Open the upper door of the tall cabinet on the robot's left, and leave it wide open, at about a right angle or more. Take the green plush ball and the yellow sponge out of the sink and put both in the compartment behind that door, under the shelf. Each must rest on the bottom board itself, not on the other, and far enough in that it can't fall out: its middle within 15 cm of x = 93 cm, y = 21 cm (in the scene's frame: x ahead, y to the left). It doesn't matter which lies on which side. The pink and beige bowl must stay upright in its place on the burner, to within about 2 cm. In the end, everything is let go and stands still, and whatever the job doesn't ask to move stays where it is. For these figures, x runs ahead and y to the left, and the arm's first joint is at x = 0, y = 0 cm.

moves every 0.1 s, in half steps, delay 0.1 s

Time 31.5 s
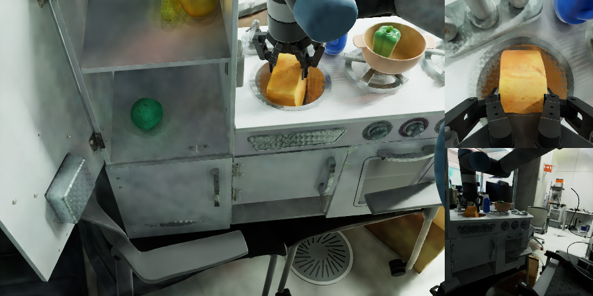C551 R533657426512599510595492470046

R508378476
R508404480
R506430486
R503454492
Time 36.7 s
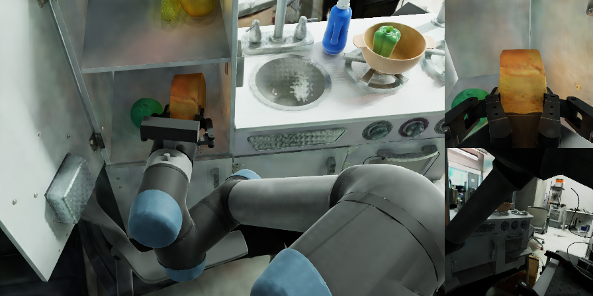C551 R482665408509521597599503490046

R501512520
R501504511
R502502508
R503500505
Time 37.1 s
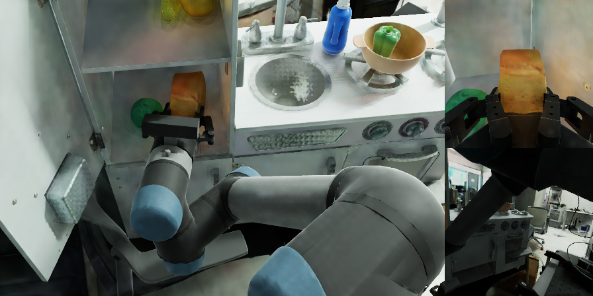C551 R481667412509521597599503490046

R502500504
hold
hold
hold
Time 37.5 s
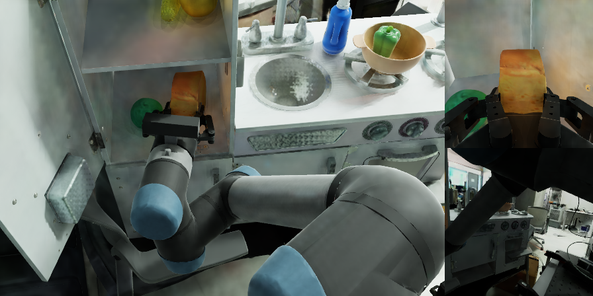C551 R481667413509521597599503490046

hold
R502500499500500500530
R502500499500500500530
R502500499500500500530
R500500500500500500530
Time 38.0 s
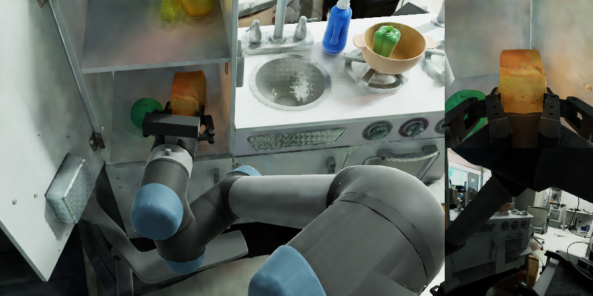C551 R482667413509521597599503490048

R500498500500500500524
R500498500500500500510
hold
hold
